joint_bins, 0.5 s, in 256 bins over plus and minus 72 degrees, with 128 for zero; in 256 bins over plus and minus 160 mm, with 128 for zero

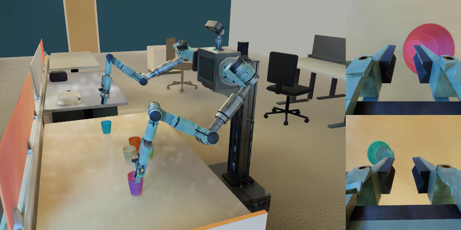R joints 148 -69 -68 -65 17 116 -22, 736 -432 204, 22 17 -96, 29 -95 -10, 25. L joints 44 74 -94 -72 -27 102 -6, 711 506 114, 25 -14 -96, -12 -99 11, 25. Torso joints 610. Base. Head 0 51. Camera 973 1741 884, -32 -88 -34, -94 34 0

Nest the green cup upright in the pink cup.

128 128 128 128 128 128 128 89 125 133 132 111 126 144 121 106 128 128 128 128 128 128
